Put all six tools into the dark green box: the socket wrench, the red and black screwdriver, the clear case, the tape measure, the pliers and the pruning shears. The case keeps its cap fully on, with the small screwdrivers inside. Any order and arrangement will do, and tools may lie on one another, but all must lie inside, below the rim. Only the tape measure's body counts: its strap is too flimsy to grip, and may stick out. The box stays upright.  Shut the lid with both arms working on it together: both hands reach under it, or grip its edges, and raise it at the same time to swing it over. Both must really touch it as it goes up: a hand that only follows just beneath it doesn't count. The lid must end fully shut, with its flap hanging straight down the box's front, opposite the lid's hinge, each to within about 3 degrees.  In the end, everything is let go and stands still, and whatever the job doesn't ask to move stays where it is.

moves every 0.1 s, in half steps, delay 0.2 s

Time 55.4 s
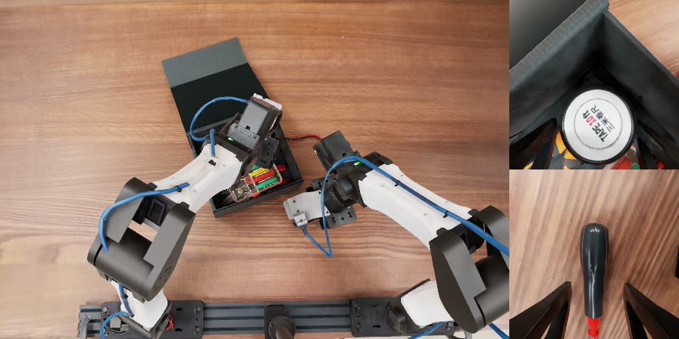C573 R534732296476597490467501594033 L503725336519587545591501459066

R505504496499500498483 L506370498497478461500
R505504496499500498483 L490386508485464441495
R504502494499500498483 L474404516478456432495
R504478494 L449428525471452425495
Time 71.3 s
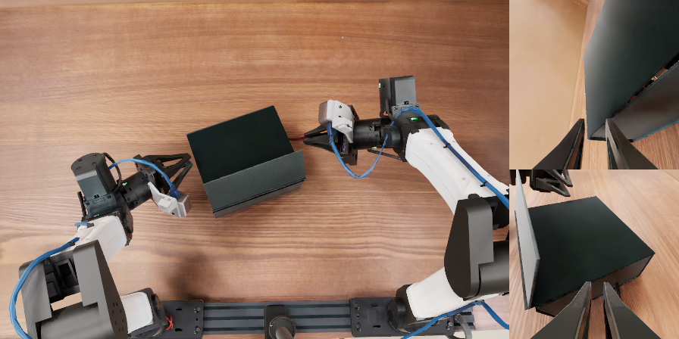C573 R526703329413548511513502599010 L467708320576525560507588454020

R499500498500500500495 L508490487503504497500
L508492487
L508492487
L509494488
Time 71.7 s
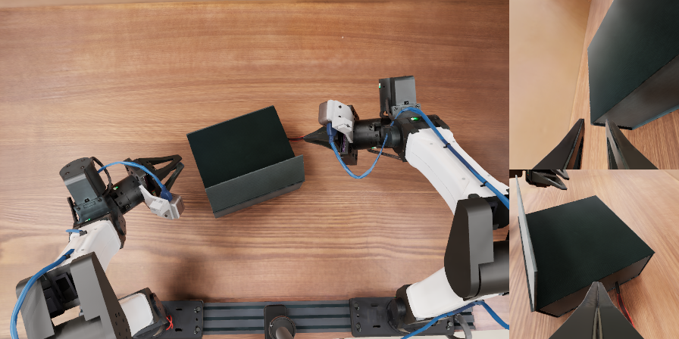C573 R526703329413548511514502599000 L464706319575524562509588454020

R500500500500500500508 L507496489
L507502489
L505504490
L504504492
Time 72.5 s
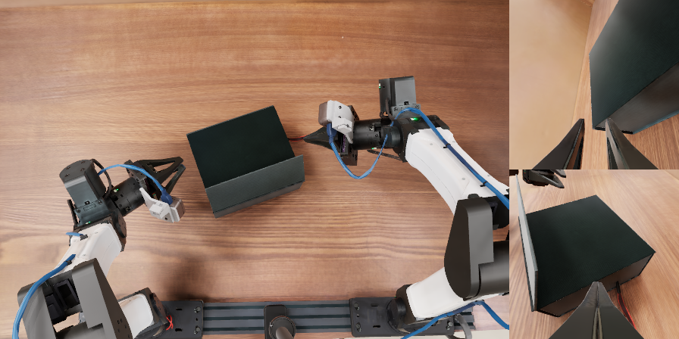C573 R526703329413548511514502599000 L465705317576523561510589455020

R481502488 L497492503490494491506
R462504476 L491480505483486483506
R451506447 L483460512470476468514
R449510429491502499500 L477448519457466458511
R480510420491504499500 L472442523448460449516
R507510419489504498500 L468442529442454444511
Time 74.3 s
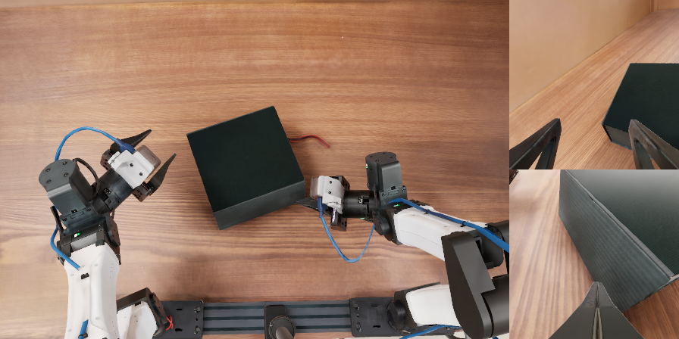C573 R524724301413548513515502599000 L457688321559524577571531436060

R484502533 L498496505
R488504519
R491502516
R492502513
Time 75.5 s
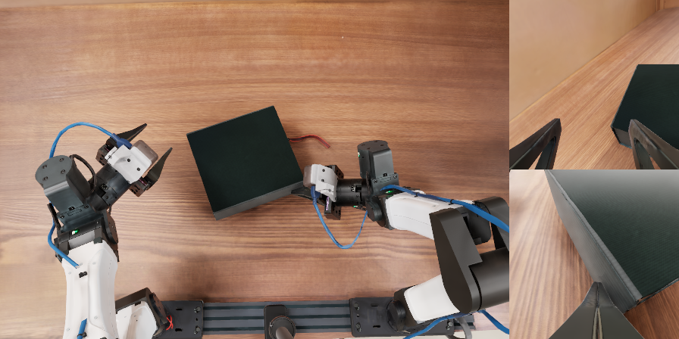C573 R522725306413548512514501599000 L456686323557523579571534438060

R530500472
R544472474
R550442480505498502500
R551404501513496506535
R550380522522494509535
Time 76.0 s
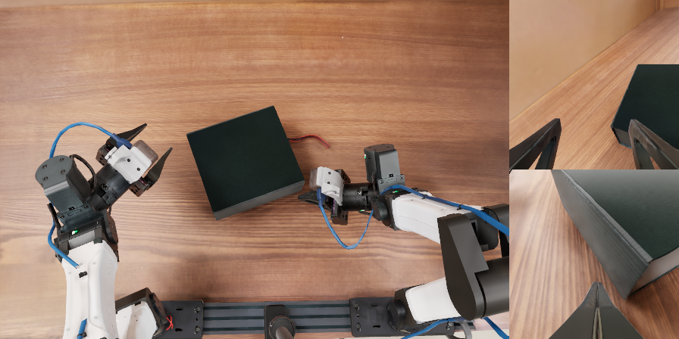C573 R526725303415552510517509598000 L456686323557523579571534438060

R540388528527492510540
R530410523529490509526
R514446510524492506513
R506466506519494506500
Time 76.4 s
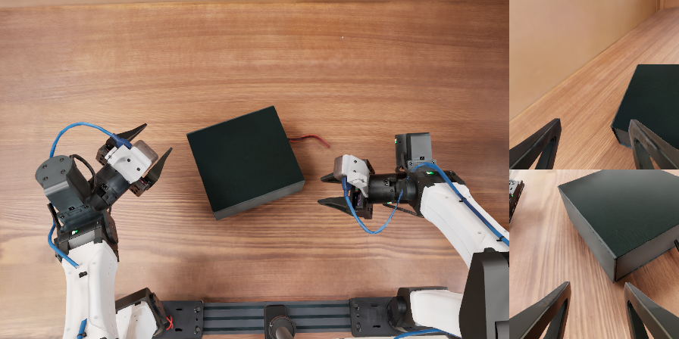C573 R535711305415551510517510598052 L456686323557523579571534438060

R502476499513496506500
R502480499511498507500
R502480499509498507500
R502482499506498506500
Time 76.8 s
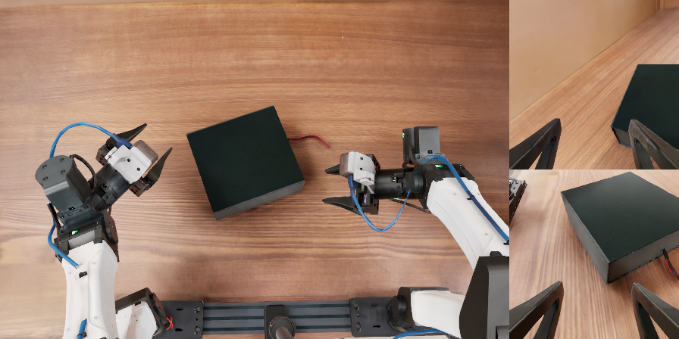C573 R536708306414551510515505599059 L456686323557523579571534438060

R499484498506498504500
R500488500505500502500
R500492500
hold
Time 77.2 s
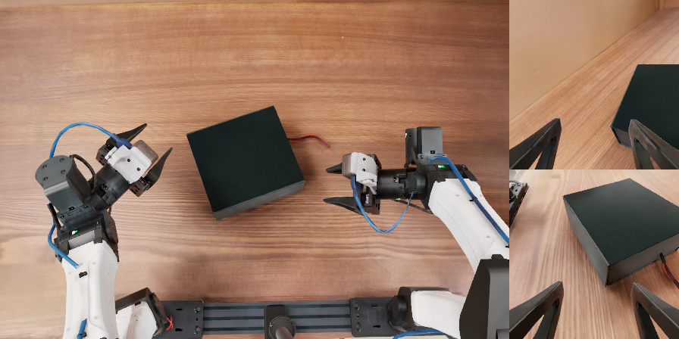C573 R536706305413549511514502599059 L456686323557523579571534438060

hold
R500504500
R500504500
R501504497
R501504497
R500504500
R500504500
R499504498
R501504497
R501504497
R499504498
hold
R501504497
R501504497
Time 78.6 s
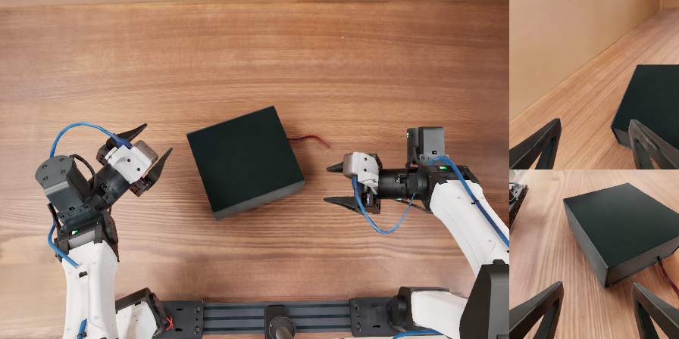C573 R536705306413548512514501599059 L456686323557523579571533438060

R499504498
hold
R501504497
R501504497
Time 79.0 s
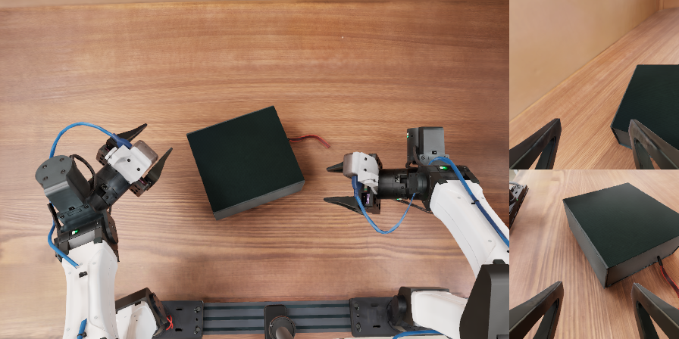C573 R536705306413548512514501599059 L456686323557523579571533438060

hold
hold
hold
hold
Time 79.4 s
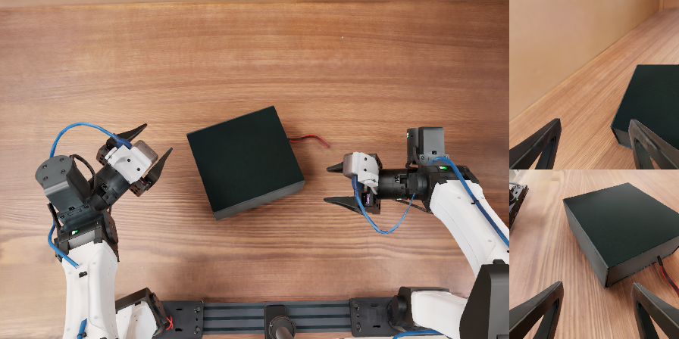C573 R536705305413548512514501599059 L456686323557523579571533438060

hold
hold
hold
hold
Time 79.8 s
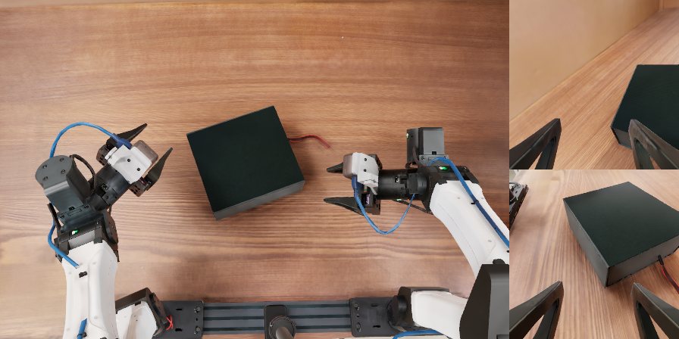C573 R536705305413548512514502599059 L456686323557523579571533438060

done
